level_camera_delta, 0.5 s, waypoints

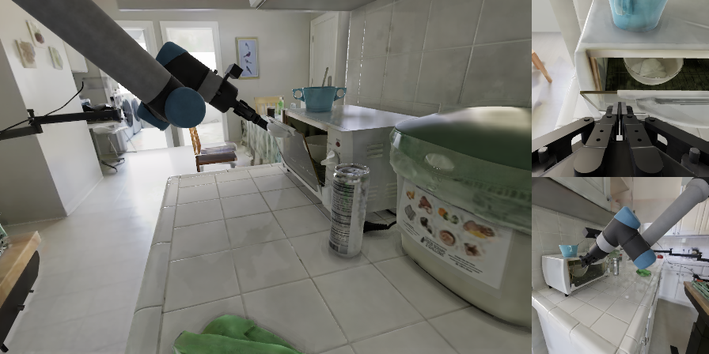R -12 131 723, 76 61 21, 27 0 -96, 2. Camera 305, -1 37 93, 100 4 0

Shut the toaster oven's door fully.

R527490506501501499499
